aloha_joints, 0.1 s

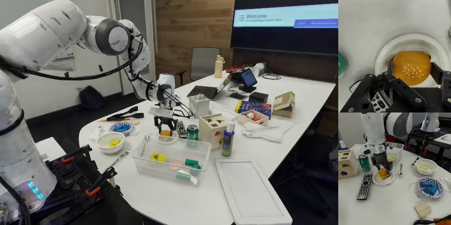R joints 2 62 5 -86 -10 141 -8, 650 77 45, -11 -4 -99, -35 94 0, 68. Camera 13 -581 631, 64 63 -44, 69 -72 -2
[0.042, 1.077, 0.085, -1.499, -0.181, 2.457, -0.138, 0.78]

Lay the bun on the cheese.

[0.054, 1.093, 0.075, -1.484, -0.167, 2.466, -0.133, 0.31]
